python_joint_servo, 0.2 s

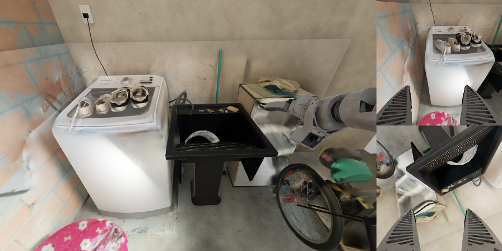R joints -78 -71 43 -148 -49 13 72, 528 -327 297, 86 -10 -50, 31 88 37, 119. L joints 113 60 -95 -93 -43 55 -57, 384 702 312, 82 -3 -58, -3 -100 0, 118. Base. Head 0 33. Camera 45 23 565, 84 -1 -54, -1 -100 -1
right.servo_j([-1.353, -1.231, 0.746, -2.584, -0.851, 0.222, 1.261])
right.gripper.move(0.119)
left.servo_j([1.964, 1.054, -1.666, -1.619, -0.747, 0.963, -0.988])
left.gripper.move(0.118)
base.move(0.000, 0.000, 0.000)
head.move(0.000, 0.574)

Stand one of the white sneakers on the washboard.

base.move(0.009, -0.004, 0.004)
